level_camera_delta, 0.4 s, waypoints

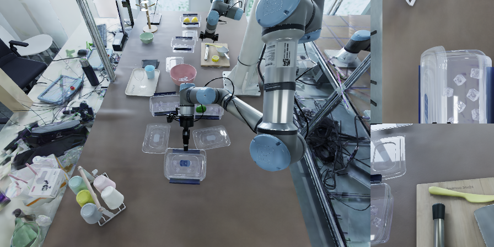R 184 874 1470, 0 86 51, 99 8 -14, 88. L 0 865 470, -3 70 -72, 3 72 70, 13. Camera 1015, 0 81 59, 100 0 0

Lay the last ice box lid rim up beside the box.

R500500500 L499438476500498503488
